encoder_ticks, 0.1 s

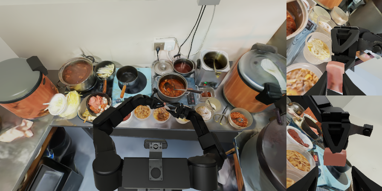R joints -24 28 28 -72 24 27 -59, 469 -119 206, 25 95 18, 63 -30 72, 50. L joints 52 -17 -68 62 93 -34 -42, 479 -74 220, -5 -93 -35, -78 -18 60, 21. Camera -86 38 1331, 50 2 -87, 2 -100 -1
1777,2370,2366,1230,2325,2355,1381,50,2641,1859,1273,2753,3101,1659,1576,21

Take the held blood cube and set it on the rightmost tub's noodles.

1795,2343,2354,1222,2313,2333,1402,51,2641,1859,1273,2753,3101,1659,1576,19
